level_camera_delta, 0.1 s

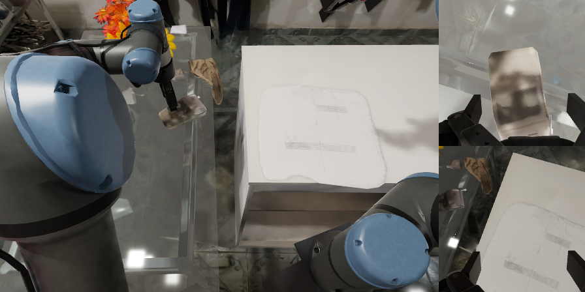R 224 280 453, -14 89 44, 95 -1 31, 88. L -174 651 573, 0 100 1, -38 -1 93, 87. Camera 749, -1 85 52, 100 1 0

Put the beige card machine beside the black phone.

L510506503498491500501
